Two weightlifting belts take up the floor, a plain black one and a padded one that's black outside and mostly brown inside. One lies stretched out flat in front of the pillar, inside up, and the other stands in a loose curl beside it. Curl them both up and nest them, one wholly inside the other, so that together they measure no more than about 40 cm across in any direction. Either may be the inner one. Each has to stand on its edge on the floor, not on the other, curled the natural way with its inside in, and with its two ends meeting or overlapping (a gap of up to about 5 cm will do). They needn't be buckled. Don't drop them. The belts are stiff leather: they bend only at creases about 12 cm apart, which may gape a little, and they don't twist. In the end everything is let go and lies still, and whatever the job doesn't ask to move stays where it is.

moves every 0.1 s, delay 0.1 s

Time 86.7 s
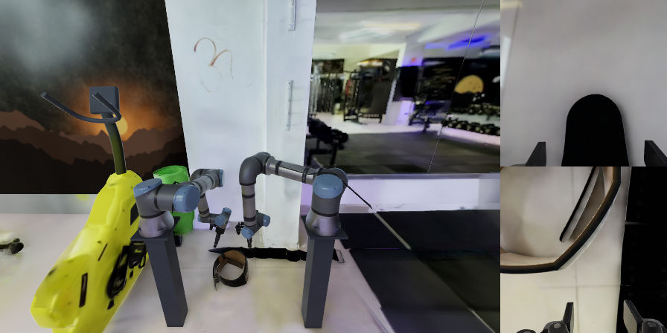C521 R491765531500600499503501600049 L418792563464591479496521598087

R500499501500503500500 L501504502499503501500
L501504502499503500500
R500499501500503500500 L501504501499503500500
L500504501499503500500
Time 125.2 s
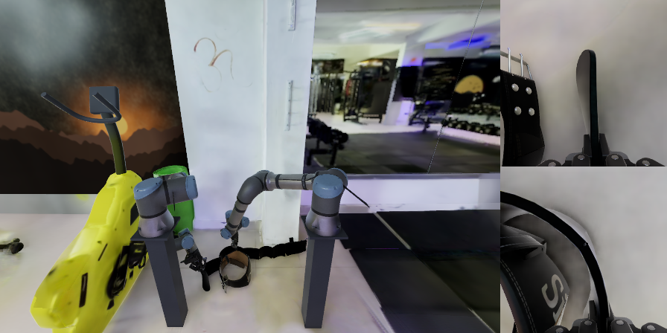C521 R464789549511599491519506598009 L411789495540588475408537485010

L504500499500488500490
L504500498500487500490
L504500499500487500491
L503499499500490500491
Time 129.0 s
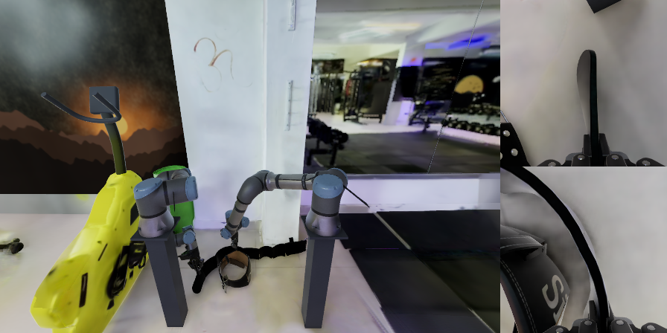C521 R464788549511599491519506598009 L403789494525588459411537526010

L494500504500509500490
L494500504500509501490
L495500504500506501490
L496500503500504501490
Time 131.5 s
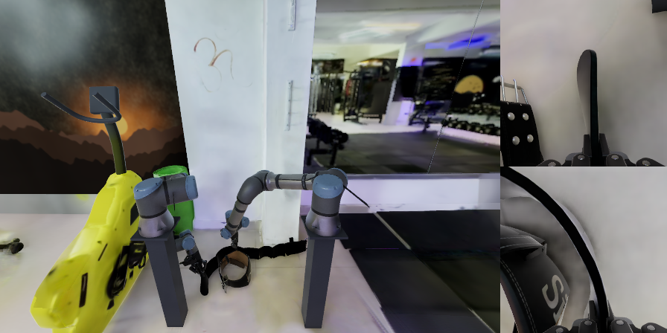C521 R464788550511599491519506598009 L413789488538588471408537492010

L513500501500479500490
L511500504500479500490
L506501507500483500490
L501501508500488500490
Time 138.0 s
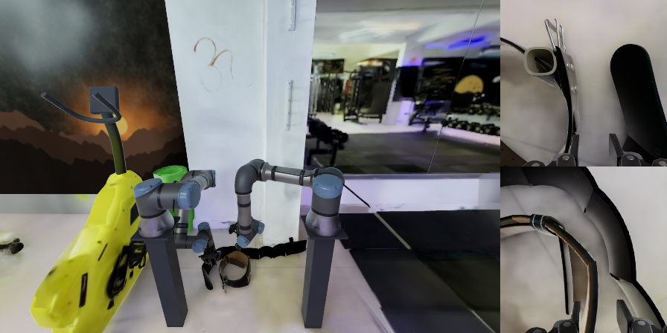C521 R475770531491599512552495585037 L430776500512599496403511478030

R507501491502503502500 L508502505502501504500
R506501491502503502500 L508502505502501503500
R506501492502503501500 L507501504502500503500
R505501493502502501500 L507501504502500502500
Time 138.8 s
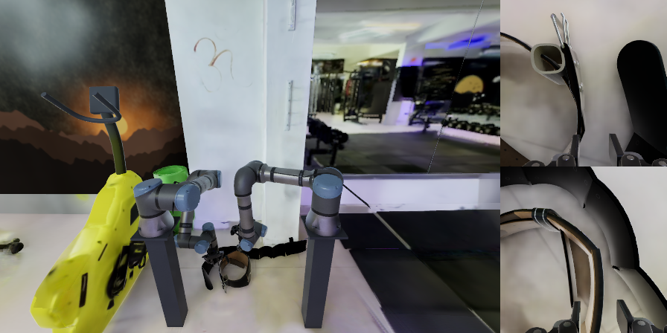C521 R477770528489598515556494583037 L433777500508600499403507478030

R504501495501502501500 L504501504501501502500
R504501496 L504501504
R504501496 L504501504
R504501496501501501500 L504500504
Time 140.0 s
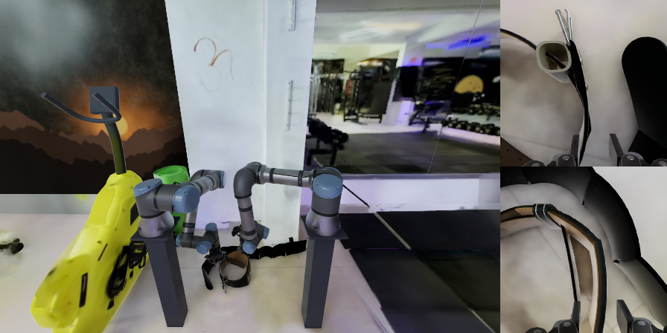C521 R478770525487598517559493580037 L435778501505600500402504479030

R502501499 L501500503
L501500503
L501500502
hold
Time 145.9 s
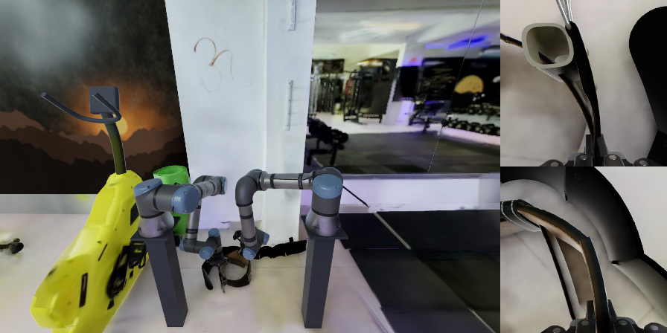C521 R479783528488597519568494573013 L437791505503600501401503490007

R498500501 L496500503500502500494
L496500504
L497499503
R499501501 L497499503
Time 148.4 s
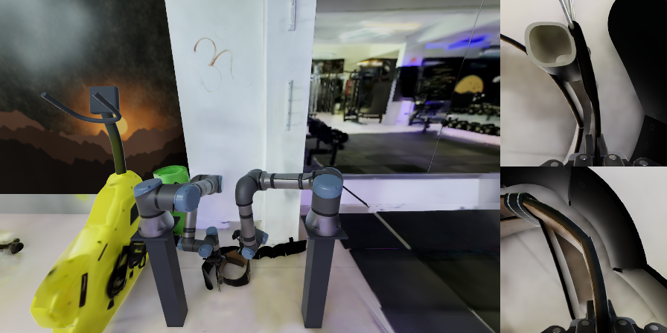C521 R477783530487597519566494575013 L432791509503600500400503496007

R496501502 L491499509501503500494
R496501502500497500490 L492499509501503500494
R497501502 L492499510501503500494
R497501501 L493499509500503500494
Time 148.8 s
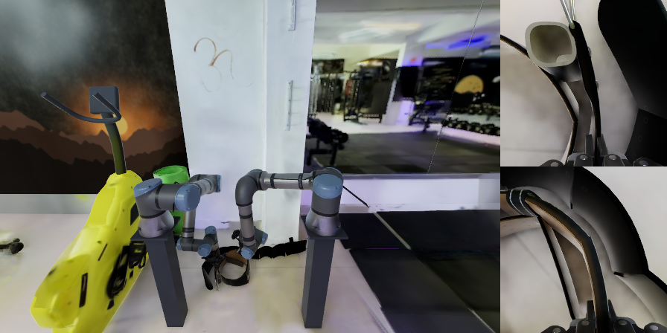C521 R476782531487597519565494576013 L429791510503600500400503499007

R498501501 L493499509
R498501500 L494499508500502500494
R498501500 L495499508500502500494
R498501500499498499490 L496499507
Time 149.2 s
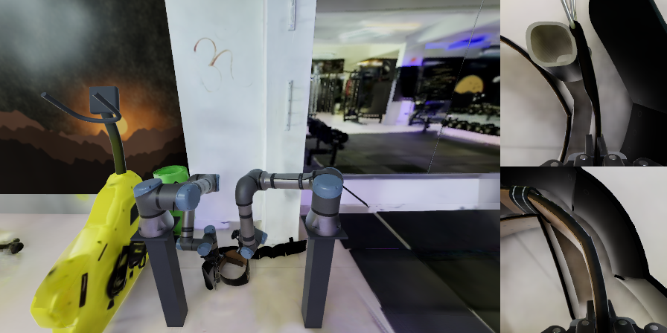C521 R475782531487597519564494576013 L428790512503600500400503501007

L496499507501502500494
R499501500 L496499507
R499500501 L496499507
R498500501 L497499507501502500493
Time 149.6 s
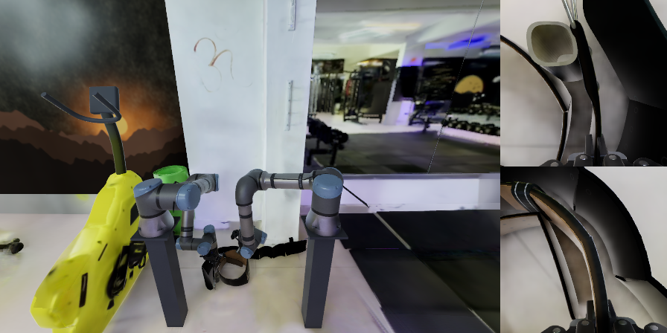C521 R475783531487597518563494577013 L427790513503600500400503502007

R498499501 L497499506
R498499501 L497499506
R498499501 L497499506
R498499501501499501490 L497499506
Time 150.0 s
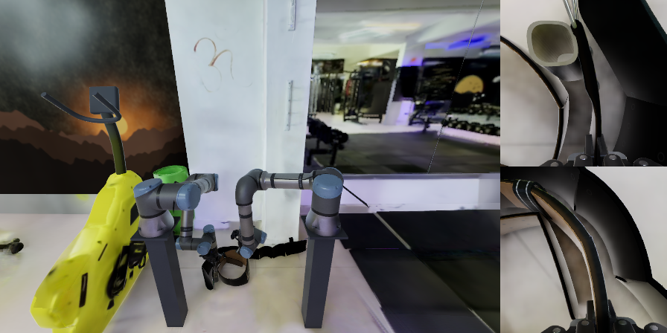C521 R475783531487598518563494577013 L426790513503600500400503504007

R498499501 L497499506500501500493
R498499501 L497499506
R498500501 L497500506
L498500505500502500493
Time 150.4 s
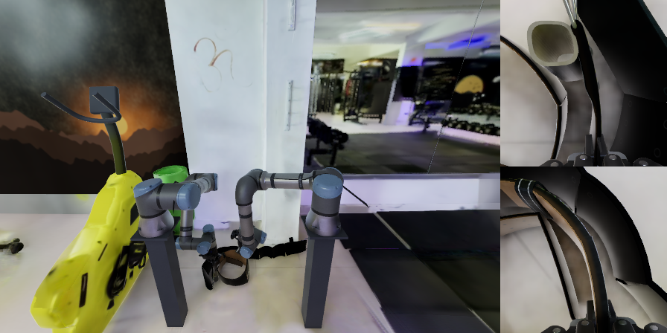C521 R474783531487597519563494578013 L425790514503600500400503504007

L498500505
L499499504
L499499503
L500499503
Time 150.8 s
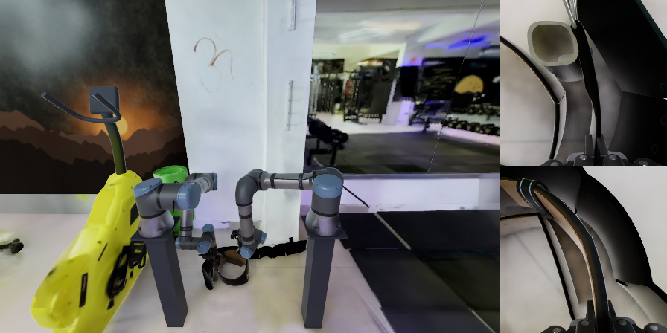C521 R474783532486597519562494578013 L425791515503600499400503506007

L500499503
L500499502
L500499502
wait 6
R500500500499500500518 L500500500500500500515
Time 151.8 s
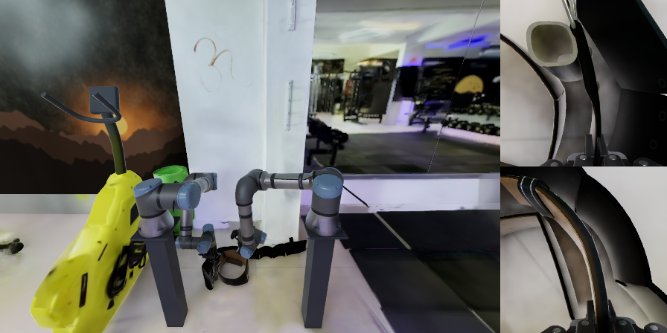C521 R474783532486597519562494578013 L425790516503600500400503506007

R500499500499500500518 L500500499500500500515
R500499499499500500518 L500500499500500500515
R500499499499500500518 L500500499500500500515
R502479497500500500511 L499479499500500500508
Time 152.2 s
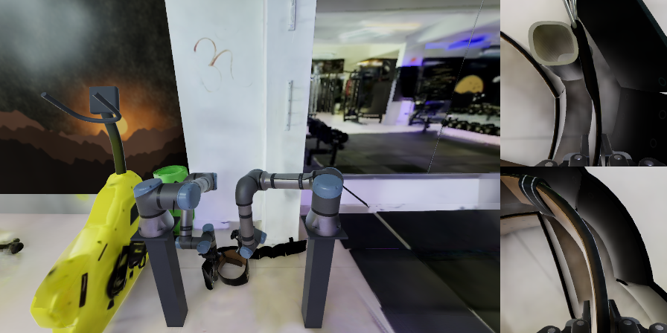C521 R474783531487597518562494578031 L425790516503600500400503506022

R505460494 L499458498
R510459496500497499500 L499457499499497500500
R513465499500495499500 L500462500498494499500
R517475503500493498500 L500473500497492499500
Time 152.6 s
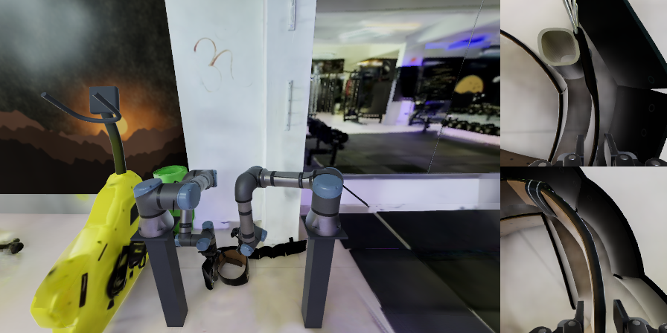C521 R476775530487598518561494579030 L425781516503600500400503504022

R520483506500492497500 L501481501497490499500
R520487507499492497500 L501487500496490499500
R520491509499491497500 L502492501496489498500
R521495510499490497500 L502495502496488498500
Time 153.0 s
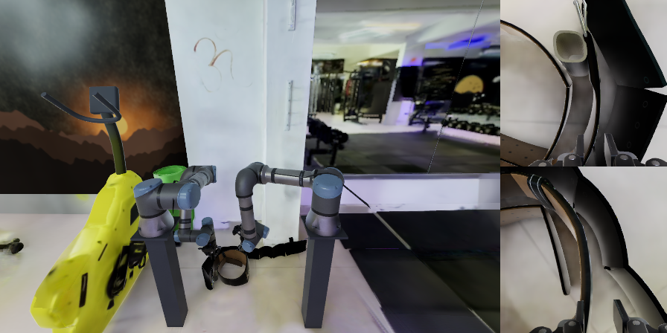C521 R481772532488598516555493583030 L425777516505600497400504495022

R521497510499489496500 L503498503495487498500
R522499511499489496500 L503499503495487498500
R517499508500492497500 L502500502496490498500
R517500509500491497500 L503500504496489498500
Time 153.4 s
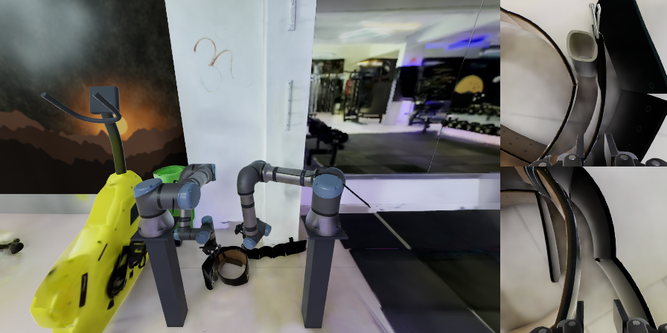C521 R486771534490598515547492588030 L426777517507600494401506485022

R517500509500491497500 L504500505496488498500
R519501510499489497500 L505500506496487498500
R518501509499490497500 L505500506496487498500
R519501510499489496500 L505500507496486498500
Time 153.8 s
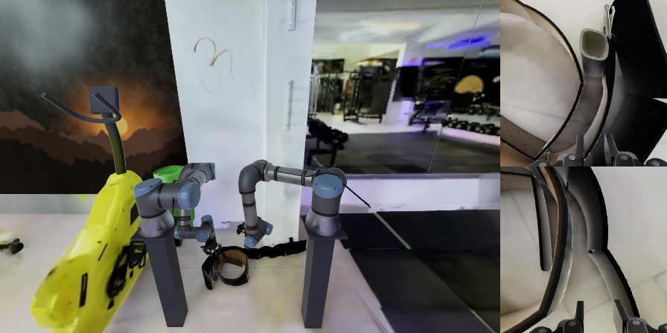C521 R490772536492599513540491591030 L427777518509599492403507475022

R520501510499488496500 L506500508495485498500
R521502511499487495500 L507500509495484497500
R517501509499489496500 L506500508496487498500
R517502509499488496505 L507500509495486498505
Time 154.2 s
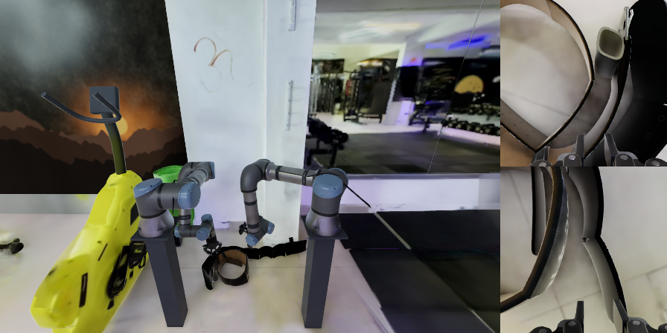C521 R495772538494599512531491595030 L428777519512599489407507464022

R517502510499487496505 L508500510495485498505
R518502510499487496505 L509500511495484497505
R519503511499485495506 L510499513494482497506
R520503511499484495500 L512499515493481497500
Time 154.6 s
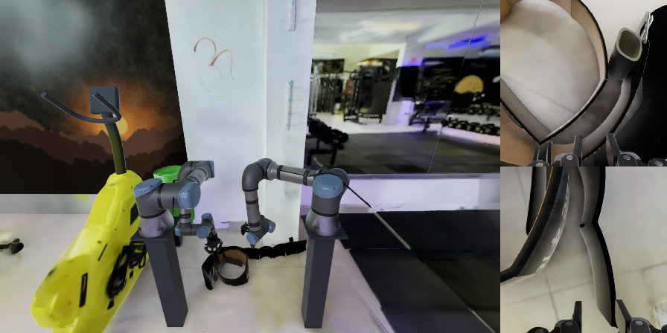C521 R499773539496599510520491597035 L430777521515598487412508452027

R517502510499485495500 L511499514494482497500
R517502510499485495500 L512499516494482497500
R516502510499484494500 L513500517494481497500
R514502509499486495500 L512500516494482497500
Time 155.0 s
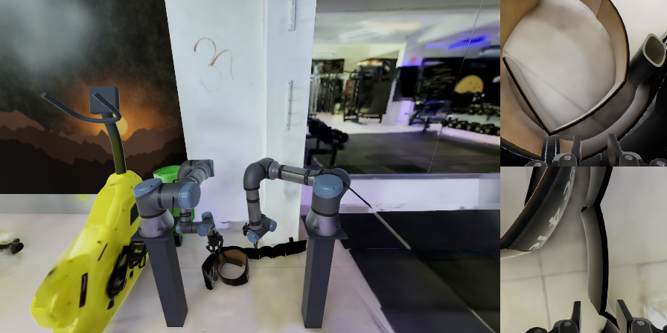C521 R504774541500600509507491599036 L433776525520597485421507439028

R514502509499485495500 L513500517494482497500
R513502508499485495500 L514499517494482497500
R512502508500485495500 L514499517494482497500
R511502507500485495500 L514499518494482497500
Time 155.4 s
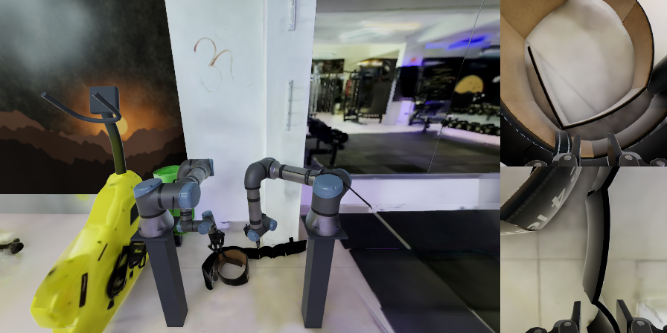C521 R507775543503600508494492600036 L436776529525595484431505427028

R510502507500486495500 L515499519494482497500
R510502506499486495500 L515499519494482497500
R508502505499489496500 L512500515495486498500
R507501504499489496500 L512500515495487498500
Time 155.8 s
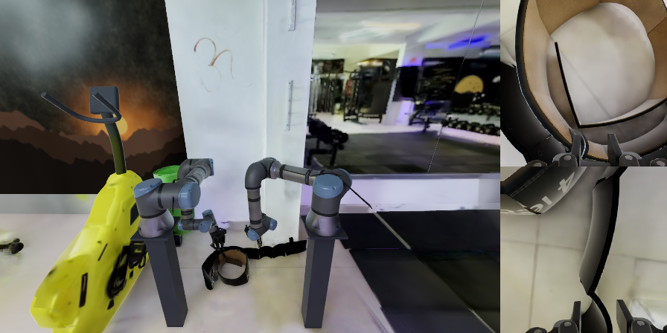C521 R509776544506599508482493598036 L440776533530594483443503418028

R507501504499489496500 L513499516495487498500
R507501504499488496500 L514499517495486497500
R505501504500489496500 L513499515496488498500
R504500504500489496500 L513499516496487498500
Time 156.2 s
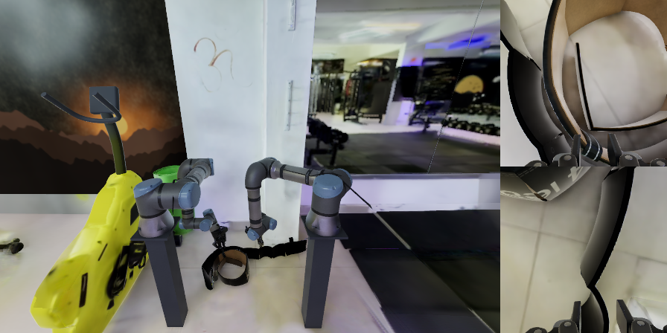C521 R511776545509599508472495596036 L443776537534593483454500411028

R504500504500489496500 L514499517496487498500
R504500503499489496500 L514500517496486498500
R503500503499489496500 L514500516496487498500
R502500502499490497500 L513500515496488498500
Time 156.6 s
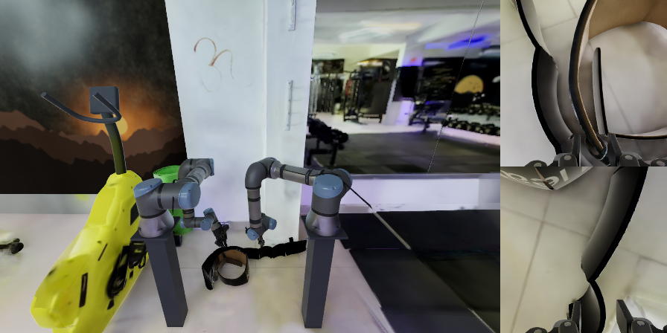C521 R512776545511599508464497593036 L446775541537592484463499407028

R501500502500490497500 L513501513496489498500
R500500502500491497500 L512501511496490498500
R500499502500491497500 L511501510496490498500
R500500502500492497500 L510501509496491498500
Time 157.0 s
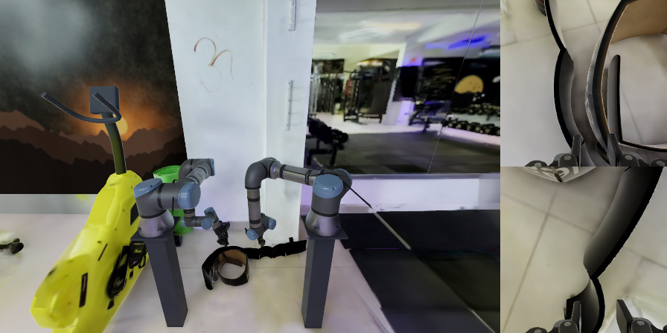C521 R513776546514599509456498590036 L449775545540590485473496404028

R500500502500493498500 L510502508496492498500
R500499502500495498500 L508502506497494499500
R500499501500495499500 L507502505497494499500
R500499501500496499500 L507502504498495499500
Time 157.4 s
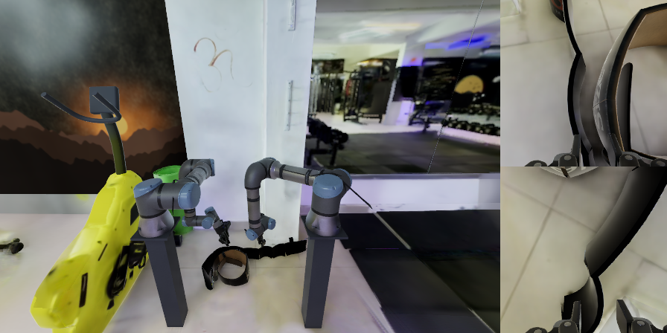C521 R513776546515598509452499588036 L450775547542590485478494403028

R500499501500496499500 L506502504498495499500
R500499501500496499500 L506502504498496499500
R500499501500496499500 L505502503498496500500
R499499501500496499500 L505502503498496500500
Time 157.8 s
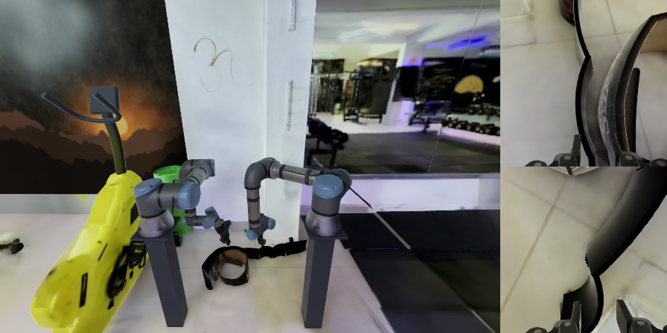C521 R513776546515598509449500586036 L452775549543589486482493402028

R499499501500497499500 L505502502498497500500
R499499501500497499500 L505502502498497500500
L504502501498497499500
R499499501500498499500 L504502501
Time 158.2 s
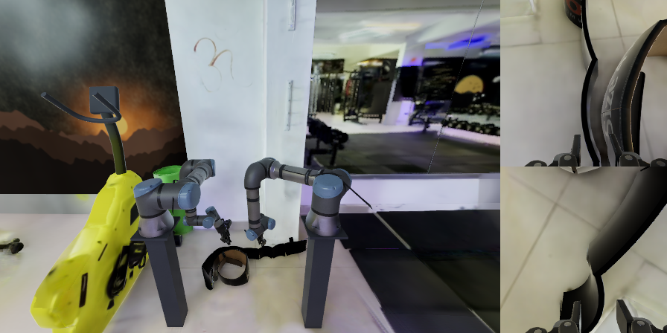C521 R513776546516598510447501585036 L453775550544589486485492401028

L503502501
R499499501500498499500 L503502501499498500500
L503502501499498500500
L503502500
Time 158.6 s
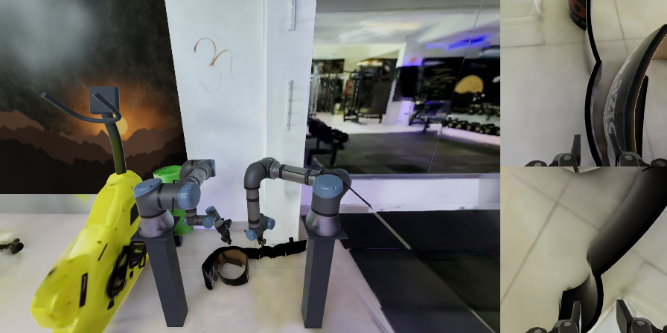C521 R513776546517598510445501584036 L453775551544589487487492401028

R500500500500498499500 L504502500499498500500
L504502500499498499500
L504502501499497499500
R500501500500498500500 L503502501499497499500
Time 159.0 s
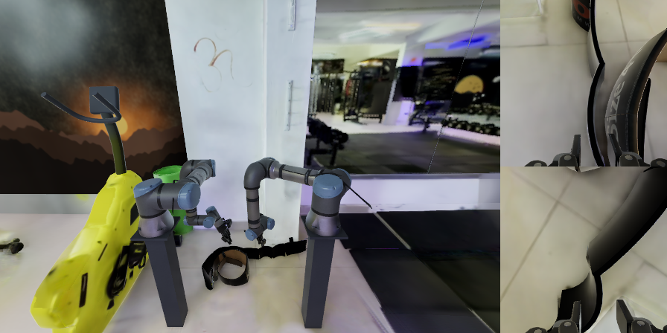C521 R513776546517598510444501583036 L454775552545588487488491401028

L503502501
L502502500
L501502499
L501502498
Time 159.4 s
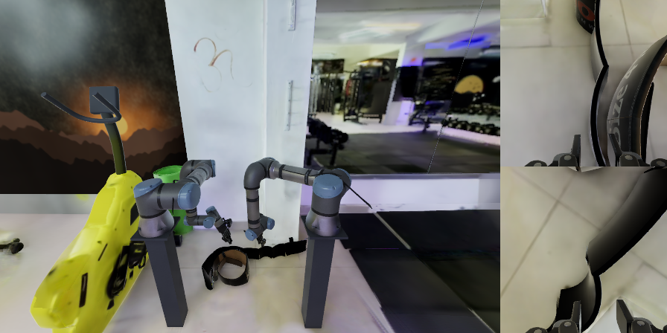C521 R513776547517598511443501582036 L455775552546588487490491401028

R501501499 L500502498
R502501499 L500502498
hold
hold
hold
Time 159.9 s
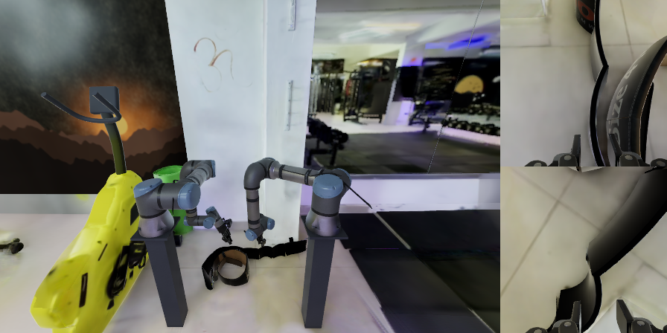C521 R513776546517598510443501582036 L455775552546588487490490401028

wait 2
R500505501 L503504499500499500500
R500509502 L505509498500498500500
R500513504 L507513497500497500500
R500515505 L508515497500496500500
R500515505 L508515497500496500500
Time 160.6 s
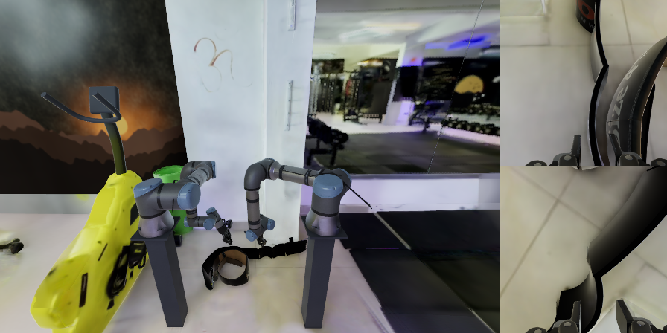C521 R513779547517598510443501582036 L456778551546588488492490401028

R500515505 L508514498500496500500
R500512504 L506512498
R500511503 L506511499
R500510502 L505510499
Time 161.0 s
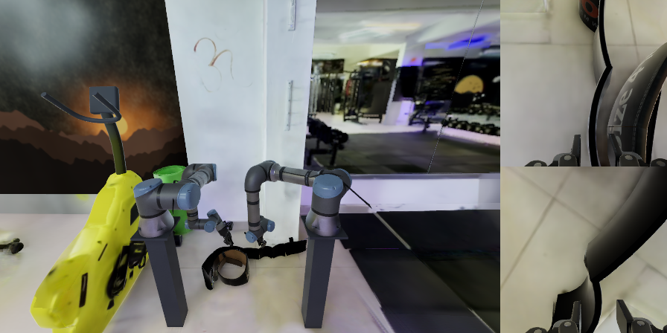C521 R514782548517598510443501582036 L457781550546588489495490401028

R501509502 L505509499
R501509502 L505509499
R501508502 L505508499
R500508502 L504508500
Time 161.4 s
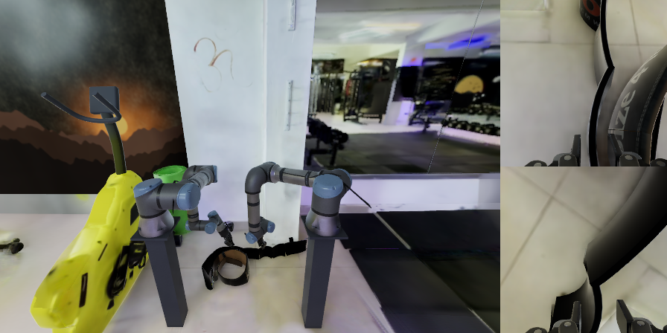C521 R514784548517598510443501582036 L459783550546588489495490401028

R500507501 L504507500
R500507501 L503506500
R500506501 L503505500
R500505501 L503505499
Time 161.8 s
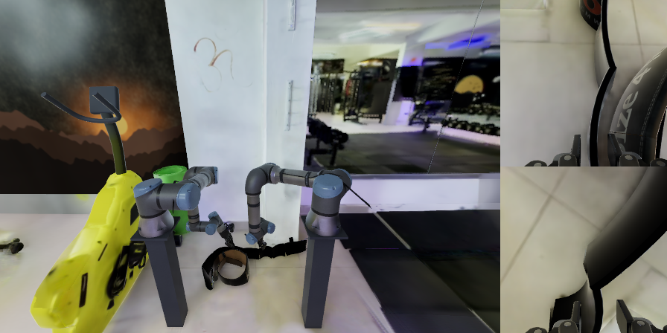C521 R514786548517598510443501582036 L459785550546588489495490401028

R500505501 L503504499
R500504501 L502504499
R500504501 L502504500
R500504501 L502504500
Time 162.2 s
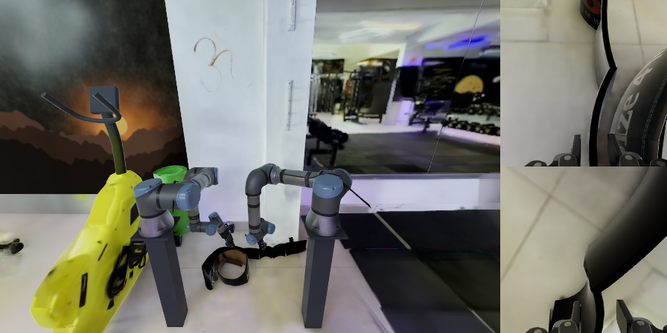C521 R514787548517598510443501582036 L460786550546588489495490401028

R500504501 L502504500
R500504502 L502504500
R500503502 L502503500
R500503502 L502503500
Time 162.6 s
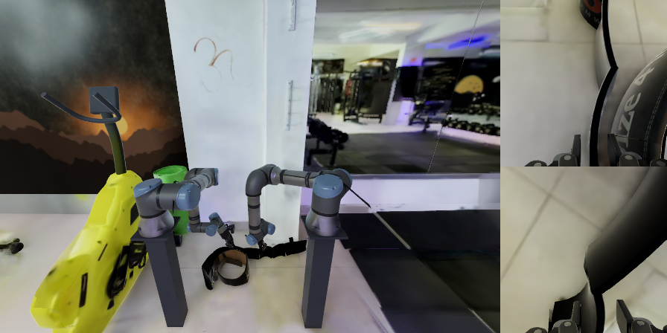C521 R515788548517598510443501582036 L460787550546588489495490401028

R500503501 L502503500
R500503501 L502503500
R499502501500500499488 L501502500500500500490
R499501501500500499488 L501501500500500500490
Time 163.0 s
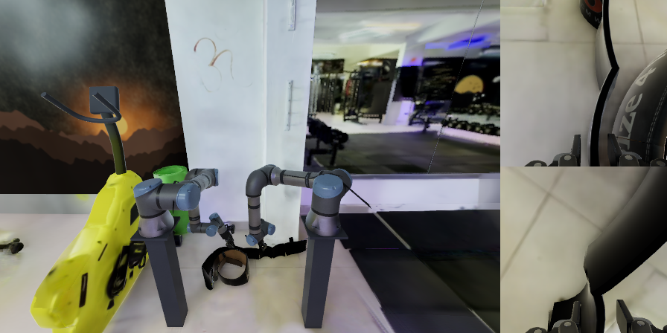C521 R515789548517598510443501582036 L461788550546588489495490401028

R499500501500500500488 L501500500500500500490
L501499499
R499499500500500500475 L500499499500500500480
R499499500500500500476 L500499500500500500483
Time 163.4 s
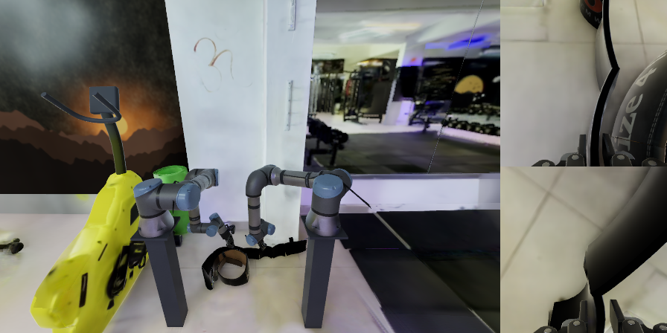C521 R515789548518598510443502582024 L461788550546588489495490401018

R499499500500500500476 L500499500500500500483
R499499500500500500476 L500499500500500500483
R499499501500500500490 L500499500500500500490
R499499501500500500490 L500499501500500500491
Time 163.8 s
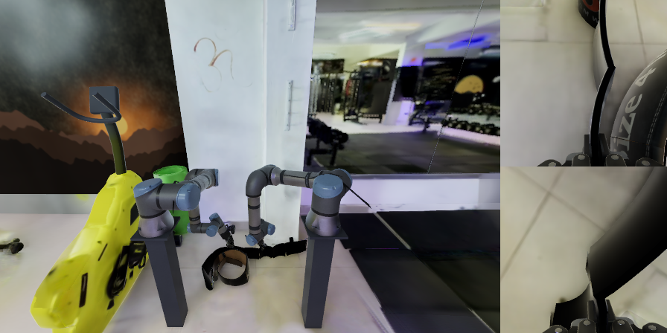C521 R515789548518598510443502582011 L461788549546588489495490401009

R499499501500500500490 L500499501500500500491
hold
hold
hold
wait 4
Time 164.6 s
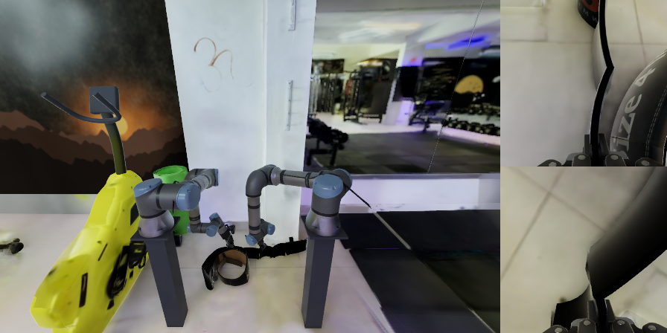C521 R515789548518598510443502582010 L461788550546588489495490401009

hold
hold
hold
hold
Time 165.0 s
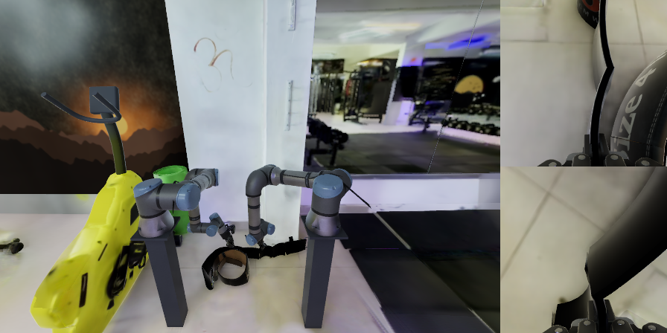C521 R515789549518598510443502582010 L461787550546588489495490401009

hold
hold
hold
hold
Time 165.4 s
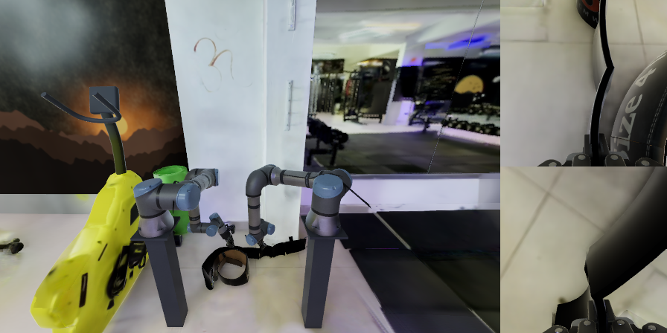C521 R515788549518598510443502582010 L461787550546588489495490401009

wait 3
R501500498500504500491
R502500496500508500491
R503499494500515500491
R504499491500521500491
